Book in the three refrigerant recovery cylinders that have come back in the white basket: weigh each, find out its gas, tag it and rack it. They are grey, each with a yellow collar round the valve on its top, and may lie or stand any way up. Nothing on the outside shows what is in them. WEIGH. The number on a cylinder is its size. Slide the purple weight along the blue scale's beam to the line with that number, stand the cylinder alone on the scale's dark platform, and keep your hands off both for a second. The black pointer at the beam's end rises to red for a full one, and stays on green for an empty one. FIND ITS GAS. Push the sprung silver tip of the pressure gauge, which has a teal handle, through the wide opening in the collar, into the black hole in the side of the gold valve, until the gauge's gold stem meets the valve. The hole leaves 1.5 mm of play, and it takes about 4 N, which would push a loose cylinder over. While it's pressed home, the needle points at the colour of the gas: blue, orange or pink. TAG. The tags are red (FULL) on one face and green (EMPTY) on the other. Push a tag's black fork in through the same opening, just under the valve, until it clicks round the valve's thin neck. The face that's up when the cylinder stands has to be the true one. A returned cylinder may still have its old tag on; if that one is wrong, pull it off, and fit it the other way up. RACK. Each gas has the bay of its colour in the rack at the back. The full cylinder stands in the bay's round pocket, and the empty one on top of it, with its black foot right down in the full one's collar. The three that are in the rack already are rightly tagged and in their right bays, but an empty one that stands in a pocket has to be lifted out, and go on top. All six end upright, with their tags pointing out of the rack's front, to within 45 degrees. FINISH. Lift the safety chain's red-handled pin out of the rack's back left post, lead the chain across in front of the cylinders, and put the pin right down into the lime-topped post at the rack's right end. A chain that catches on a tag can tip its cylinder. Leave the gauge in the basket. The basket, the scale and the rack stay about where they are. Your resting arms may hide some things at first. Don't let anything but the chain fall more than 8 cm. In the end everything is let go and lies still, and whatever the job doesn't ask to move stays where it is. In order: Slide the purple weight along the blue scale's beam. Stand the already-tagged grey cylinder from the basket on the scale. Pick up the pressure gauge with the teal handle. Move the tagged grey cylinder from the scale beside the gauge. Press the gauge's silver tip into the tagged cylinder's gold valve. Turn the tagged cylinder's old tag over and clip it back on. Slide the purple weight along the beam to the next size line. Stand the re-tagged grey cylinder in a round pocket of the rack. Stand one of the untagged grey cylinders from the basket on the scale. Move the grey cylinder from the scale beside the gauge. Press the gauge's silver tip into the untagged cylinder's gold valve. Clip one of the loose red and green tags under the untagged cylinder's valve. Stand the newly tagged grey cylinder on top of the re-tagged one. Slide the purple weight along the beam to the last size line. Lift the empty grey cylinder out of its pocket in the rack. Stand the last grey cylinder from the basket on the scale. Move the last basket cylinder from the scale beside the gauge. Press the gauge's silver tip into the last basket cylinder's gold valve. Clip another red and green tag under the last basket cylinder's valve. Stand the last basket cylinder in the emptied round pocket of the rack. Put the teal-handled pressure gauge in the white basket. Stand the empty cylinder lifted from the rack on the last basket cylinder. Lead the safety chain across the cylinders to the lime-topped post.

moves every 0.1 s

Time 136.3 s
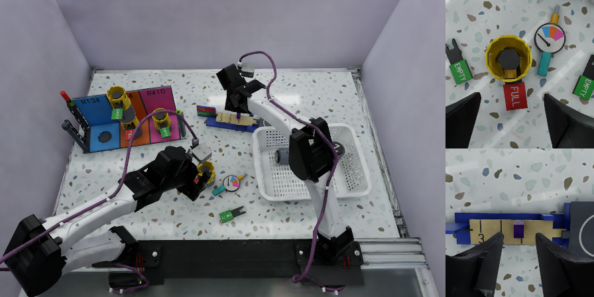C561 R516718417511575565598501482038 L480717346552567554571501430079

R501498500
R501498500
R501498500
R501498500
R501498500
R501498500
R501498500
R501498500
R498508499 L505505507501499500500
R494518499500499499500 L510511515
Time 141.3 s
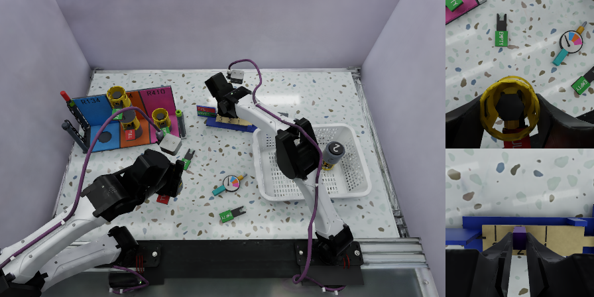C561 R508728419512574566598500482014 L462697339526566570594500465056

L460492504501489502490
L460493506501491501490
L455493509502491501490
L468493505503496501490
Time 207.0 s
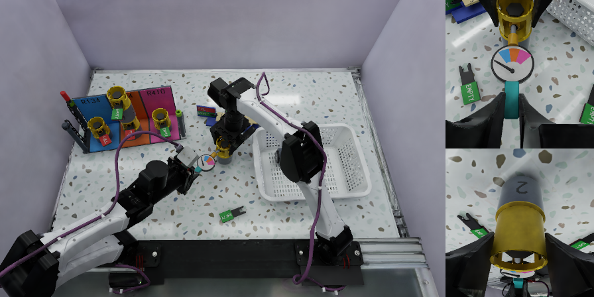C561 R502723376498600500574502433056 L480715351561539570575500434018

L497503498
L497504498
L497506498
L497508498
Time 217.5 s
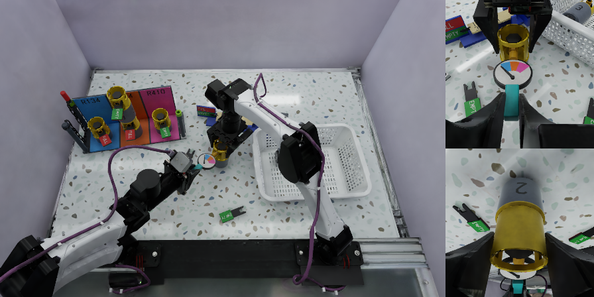C561 R500722373495600496575501434056 L481710351565521573574502433018

R510501510504502496490 L539545475493518505490
R504502506503501498490 L539549470491520505490
R498502502 L539554465490523506490
R491502497 L530553461487523507490
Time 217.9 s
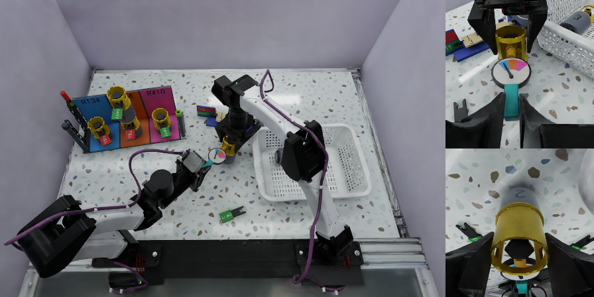C561 R508722379504600502573498432056 L490712356566513574574506433018

R483502492498499504490 L528557458486525509490
R478502489497499507490 L522555454484525510490
R474502488496499508490 L519554453483524511490
R472502486495499510490 L517552452482524512490
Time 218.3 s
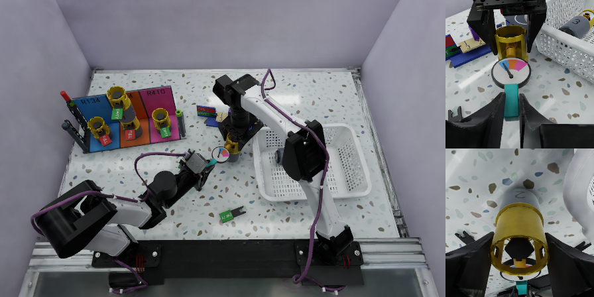C561 R511722380508600505573497432056 L492713357567509574574506433018

R471502486495499510490 L517552452482524513490
R471502486495499510490 L517552451482524513490
R471502486495499510490 L517552451482524513490
R471502486495499510490 L516552452482524513490
R471502486495499510490 L516552452482524512490
R471502486495499510490 L516552452482524512490
R471502486495499510490 L516552451482524512490
R471502486495499510490 L517552451482524513490
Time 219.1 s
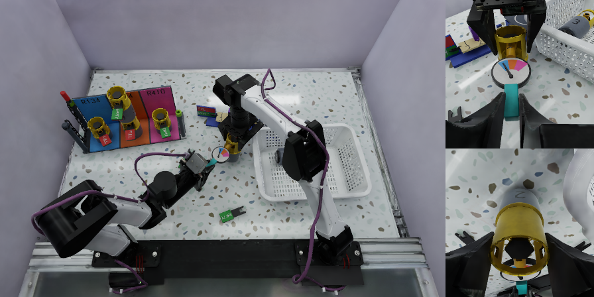C561 R511722380508600505573497432056 L492713357567509574574506433018

R471502486495499510490 L521558451482526513490
R471502486495499510490 L521558451482526513490
R471502486495499510490 L521557451482526513490
R469502484494499511490 L519556450481526513490
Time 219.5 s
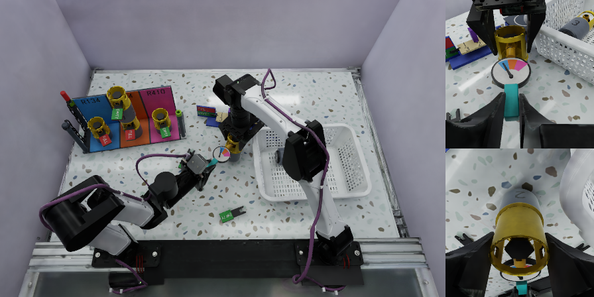C561 R511722381510599506573497432056 L493714358567507574574506433018

R468502484494499512490 L518556450481526514490
R468502484494499512490 L518556450481526514490
R468502484494499512490 L518556450481526514490
R468502484493499512490 L518556450480526514490
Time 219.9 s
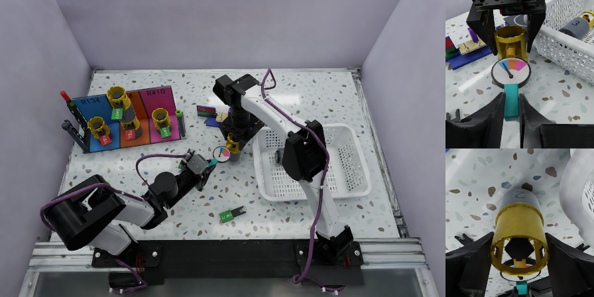C561 R512722381510599506573497432056 L493714358567507574574506433018

R468502484493499512490 L518555450480526514490
R468502484493499512490 L518555450480526514490
R468502484494499512490 L518556450480526514490
R468502484493499512490 L518556450480526514490
R468502484493499512490 L518556450480526514490
R468502484494499512490 L518555450480526514490
R468502484494499512490 L500500500500500500490
R468502484493499512490
R468502484493499512490 L501502498
R468502484493499512490 L502504497
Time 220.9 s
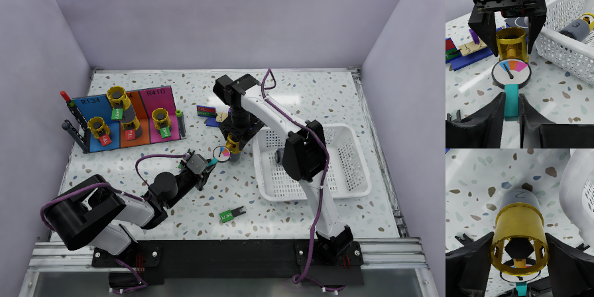C561 R512722381510599506573497432056 L493713358567506574574506433018

R468502484494499512490 L502504497
R468502484494499512490 L502504497
R480501490499499505490 L498504493
R491500496504500499490 L494504490
R492500496504500499490 L494504489
R492500495508499496490 L489504487
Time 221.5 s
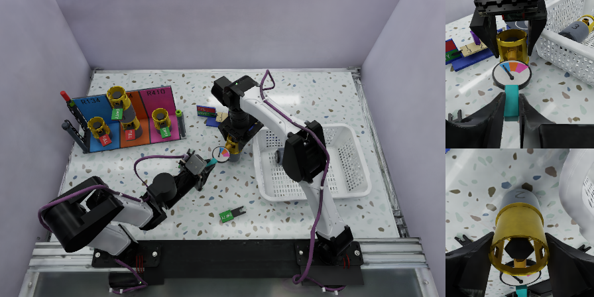C561 R511722380512599508573497432056 L492713357567505574574506433018

R493499495510499495490 L485506486498501502490
R492499495511499494490 L483509483497501503490
R492499495512500494490 L482512482496501504490
R494499498508501496490 L482516482493501507490
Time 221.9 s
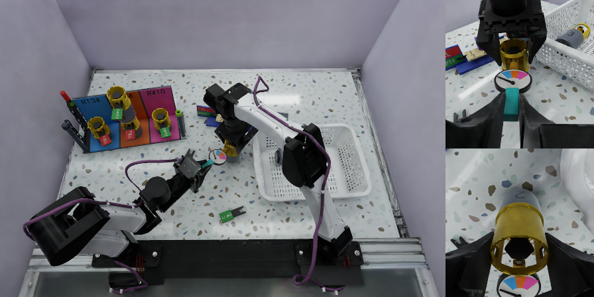C561 R509723378519597518574498433056 L489709354567500574574506433018

R497498500505501499490 L482518484491501509490
R500498504503501500490 L484517486490500510490
R503498507503502500490 L487519489491500509490
R506498509503502499490 L490519489491501509490
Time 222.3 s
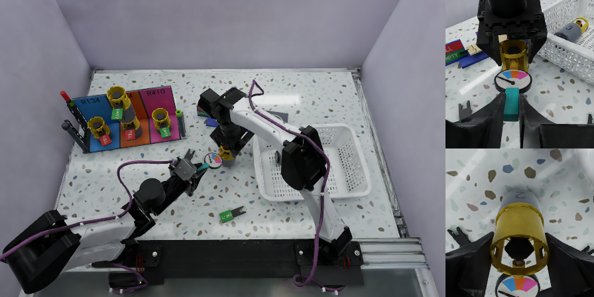C561 R506722374517597518576499435056 L486707351567504574574506433018

R509498512504503498490 L490519490491500509490
R510498513505503498490 L490518489490500509490
R512499515505503497490 L490518489489500510490
R514499517506503496490 L492519491490500509490
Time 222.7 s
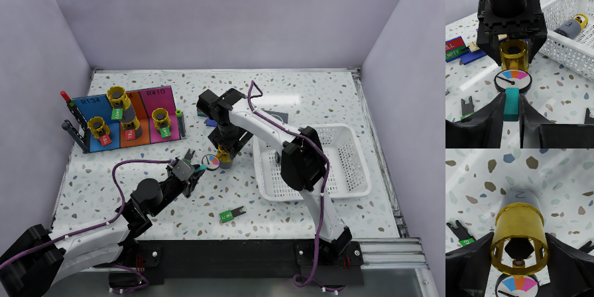C561 R504722372514598516576500435056 L484706350567508574573507432018

R517498519506503495490 L494521493491500508490
R518499520507504494490 L495522494492500507490
R519499521507504494490 L495522494492500507490
R519499521507504494490 L495522494492500507490
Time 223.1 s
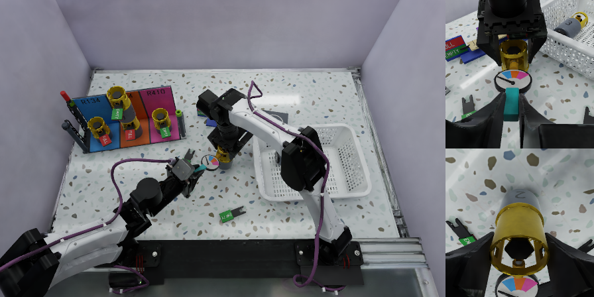C561 R503722372513598515576500435056 L484706349567509574573507432018

R518499520507503494490 L495522494492500507490
R518499520507503494490 L495522494492500507490
R518499520507503494490 L495522494492500506490
R518499520507503494490 L495522494492500506490
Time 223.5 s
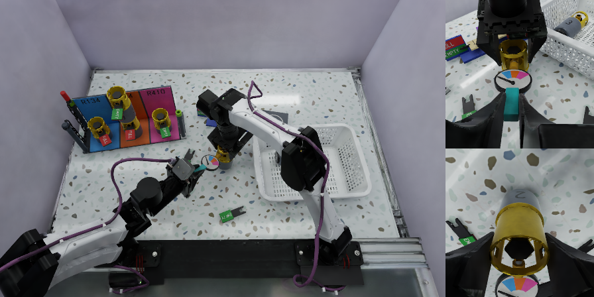C561 R503722372513598515576500435056 L484706349567509574573507432018

R518499520507503494490 L495522494492500506490
R518499520507503494490 L495522494493500506490
R518499520507503494490 L495522494492500506490
R518499520507503494490 L495522494493500506490
R518499520507503494490 L495522494493500506490
R518499520507503494490 L495522494493500506490
R500500500500500500490 L500500500500500500490
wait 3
L498506500499499501490
L497511501498499502490
L497511501498499502490
L496514500497499503490
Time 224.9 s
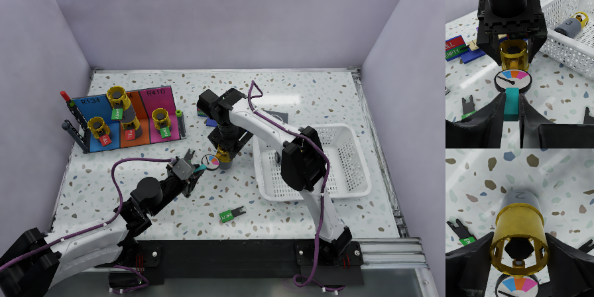C561 R504722372513598515576500435056 L484706350567509574573507432018

L495518500496499504490
L495521499495499505490
L494524499494499506490
L494527498494499507490
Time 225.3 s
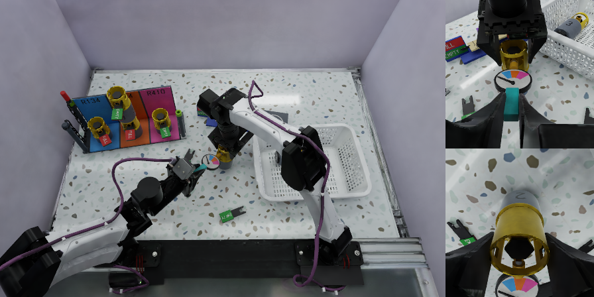C561 R504722373513598515576500435056 L484706350567509574573507432018

L492530498493499507490
L493530497493499507490
L492530497493499508490
L493530496492499508490
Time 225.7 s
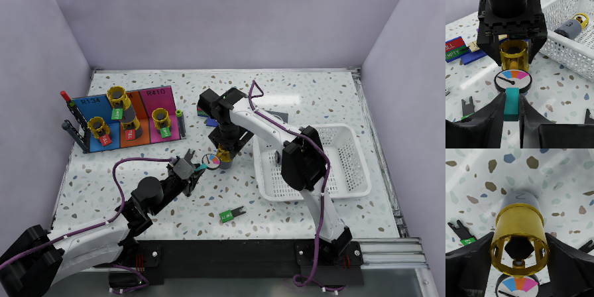C561 R504722373513598515575500434056 L485706350567508574573507432018

L492530496492499508490
L492530496492499508490
L491530497492499508490
L492530496493499508490
L493529495493500508490
L493529495493499508490
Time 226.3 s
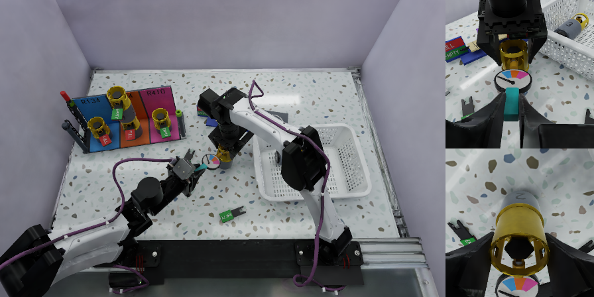C561 R504722373513598515575500434056 L485706350567508574573507432018

L493528495493499508490
L494526496493500507490
L494525496493500507490
L495522497494500506490
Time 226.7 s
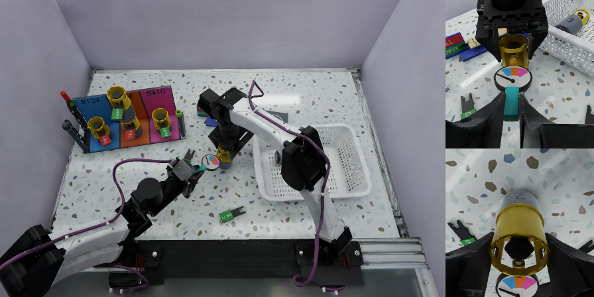C561 R504722373513598515575500434056 L484708350567510573573507432018

L496518497495499506490
L497515497495499505490
L498510498497499504490
L498506500498499502490
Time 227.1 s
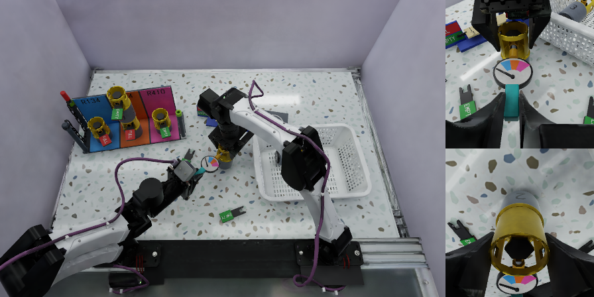C561 R504722373513598515575500434056 L483712349566516573573507432018

L499502501
hold
L500498501
L500497501
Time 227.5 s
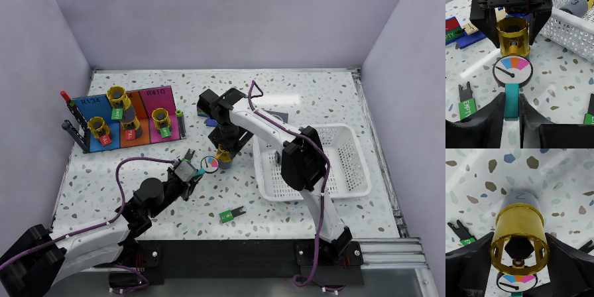C561 R504722373514598516576500435056 L483713349566517573573507432018

L500496501
L501496500
L501497500
L500497501
L500498501
L500497501
L501498501
R504500503500501500490 L501497501
R508499507500503500490 L500497501
R511499510500504500490 L501496501
R513498512500505500490 L500497501
R513498513503503498490 L501498500
R513498513507502495490 L501497501
R513498515510501492490 L498499497499500501490
R515498516513500489490 L494501495498500502490
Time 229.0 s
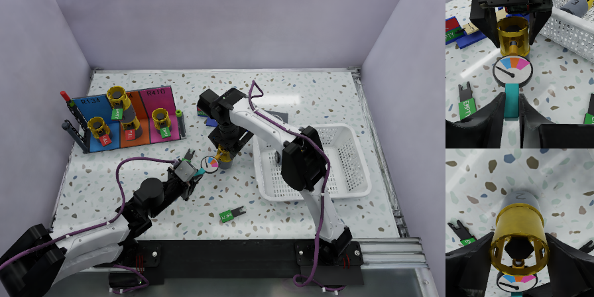C561 R504722373514598516576500435056 L483713349566518573573507432018

R515499516512500489490 L500508490495503504490
R516501517511501490490 L507516487492507506490
R517501518509502492490 L520524487489512507490
R517501518508503493490 L530528488487516508490
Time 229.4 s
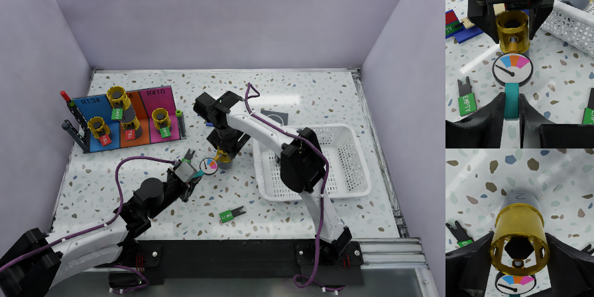C561 R504722372517596520577500436056 L482714348566521572573507432018

R516501518508503494490 L536529486487519508490
R515500516507503495490 L541519483489522504490
R514500516506503495490 L543506481492523499490
R513500515506503496490 L545495481495524495490
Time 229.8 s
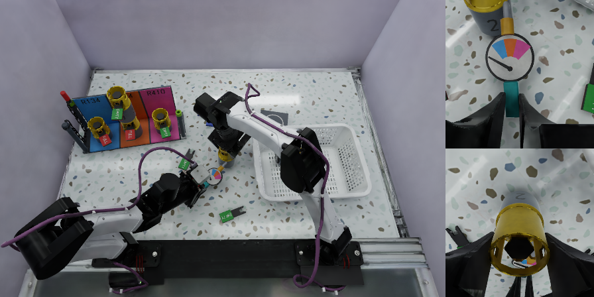C561 R505723374520595524577499436056 L486733344567547558564504423018

R511500513505503497490 L538488493500517492490
R510500511503503498490 L532484504505510489490
R509500510503503498490 L527479507508507488490
R509500510503502498490 L523484506508506489490
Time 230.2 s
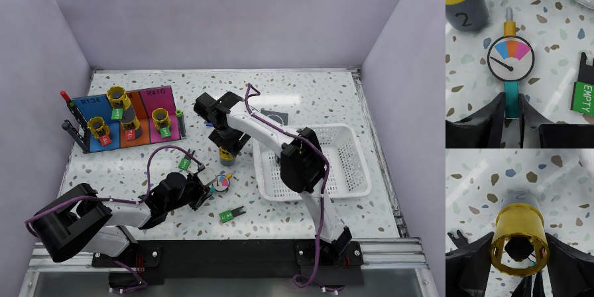C561 R506723375522594525577500436056 L491736343572547551558500419018

R508500508502502499490 L518489504507505491490
R506500505 L516493502506505492490
R505500503 L513494501505505493490
R505500503 L511496499504504495490
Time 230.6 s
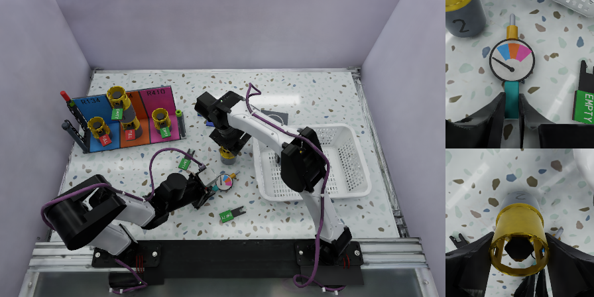C561 R506723376522594526576500435056 L493736344574542552558500418018

R505500503 L509499498503504496490
R505500503 L508499497502504497490
R505500503 L506501497502504498490
R505500503 L505504495501504499490
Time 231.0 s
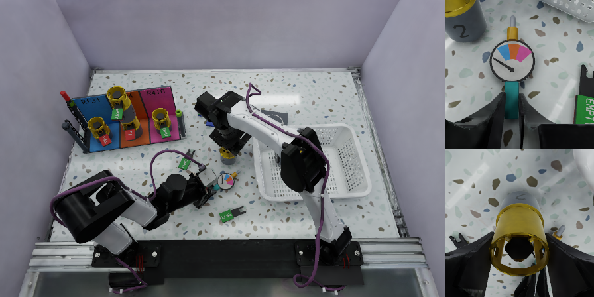C561 R506723376522594526576500435056 L494736345575539553557500418018

R505500503 L505505495501504499490
R505500503 L504507495500504500490
R505500503 L503507494499504501490
R505500503 L502507493498504502490
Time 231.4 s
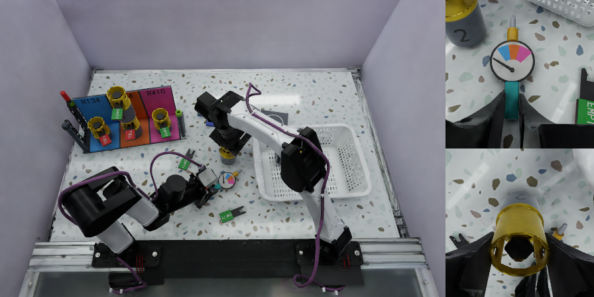C561 R506723376522594526576500435056 L495736345576536554557501418018

R505500503 L501507492498504502490
R505500503 L501507492498504502490
R505500503 L501507492498504502527
R505500503 L501507492498504502527
R505500503 L501507493498504502525
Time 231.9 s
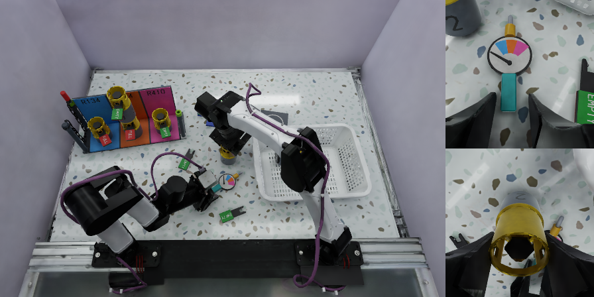C561 R506723376522594526576500435056 L494739344576540551556500417042

R505500503 L505496499501503499500
R505500503 L504496500
R505500503 L504496500
R505500503 L504496500
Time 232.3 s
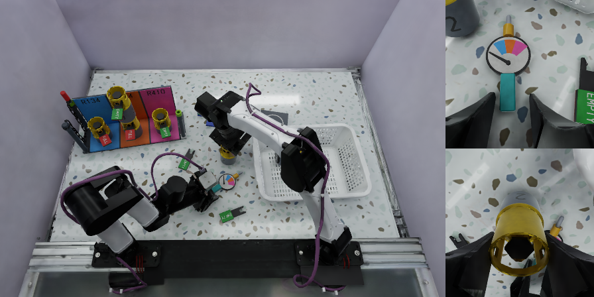C561 R506723376522594526576500435056 L494739343576540551555501417043

R505500503 L504496500
R505500503 L504496500
R505500503 L504496500
R505500503 L503496501
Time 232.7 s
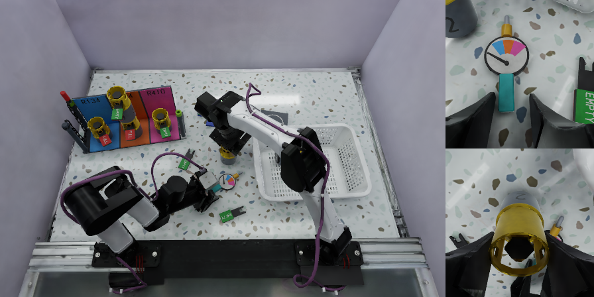C561 R506723376522594526576500435056 L495739343577540550554500416043

R505500503 L503496501
R505500503 L502497502
R505500503 L501497502
R505500503 L501496502
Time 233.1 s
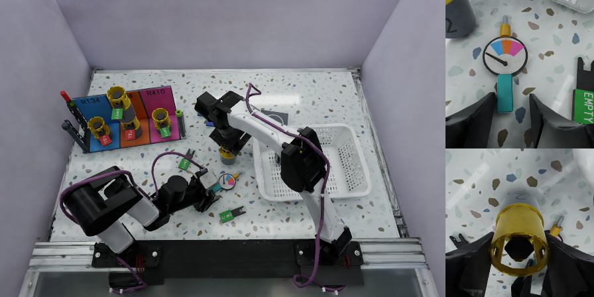C561 R506723376522594526576500435056 L495739343577540549554500416043

R505500503 L501497502
R505500503 L501497502
R505500503 L501497502
R505500503 L501497502
R505500503 L501497502
R505500503 L501497502
R505500503501501499514 L501486502
R505500503500501499513 L501475502
R504500503500501499511 L502472496501502500500
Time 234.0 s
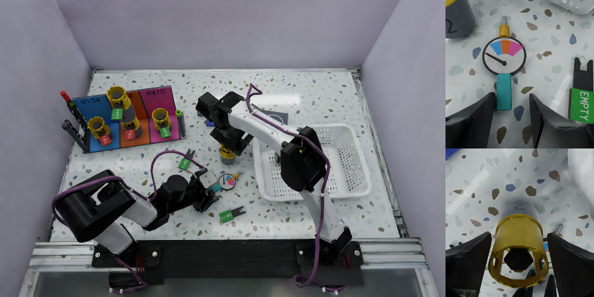C561 R509724379526593528575499434067 L495735343577540549554499416043

R497495497 L504473491502504500500
R491492493494500508500 L505486477500506503509
R490490492490501513500 L505497466497507505509
R490491492490501513500 L502499474498505505507
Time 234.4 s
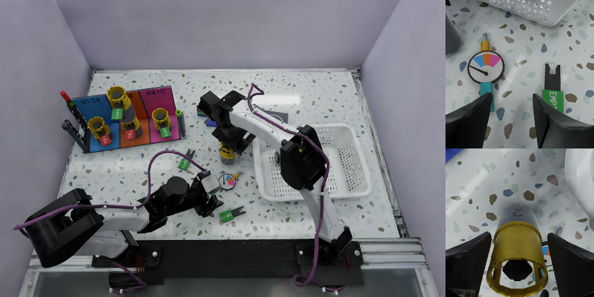C561 R510725379525593526574499433067 L498729336582539543547499412051

R490490493490501513500 L500498479499502504506
R489490492490501513500 L498500484500499504506
R487489490490500513500 L501499483501500503500
R488490490490499512500 L501497486
